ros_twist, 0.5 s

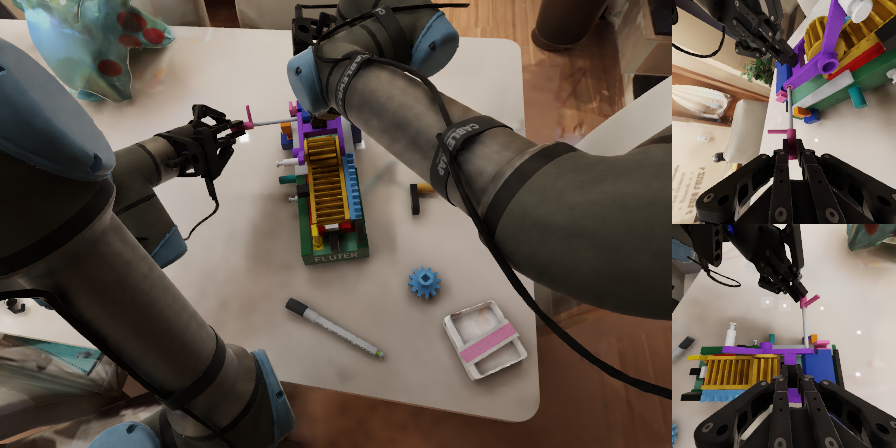R 616 184 154, -12 41 -90, 97 26 -1, 15. L 595 349 126, 79 -38 -48, -56 -14 -82, 16. Camera 84 12 758, 45 15 -88, 16 -98 -8

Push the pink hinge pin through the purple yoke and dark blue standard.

right_twist: {linear: {x: 0.000, y: 0.000, z: 0.000}, angular: {x: 0.00, y: 0.00, z: 0.00}}
right_gripper: {position: 0.000}
left_twist: {linear: {x: 0.003, y: -0.014, z: 0.000}, angular: {x: 0.00, y: 0.00, z: 0.00}}
left_gripper: {position: 0.000}
